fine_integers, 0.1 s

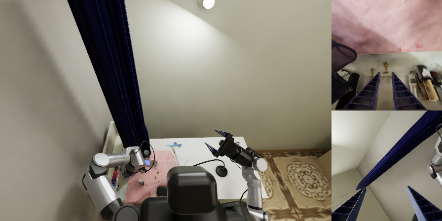R 383 -204 437, 44 81 38, -55 58 -60, 84. L 372 335 37, 2 39 -92, -100 9 2, 25. Camera -96 56 1184, 68 -2 -73, -5 -100 -1
38253,-20449,43706,-9207,7485,3250,8395,37234,33512,3675,-18978,20941,4104,2479

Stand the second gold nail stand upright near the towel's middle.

38250,-20444,43694,-9208,7488,3247,8486,37261,33949,3114,-18974,20949,4133,2616
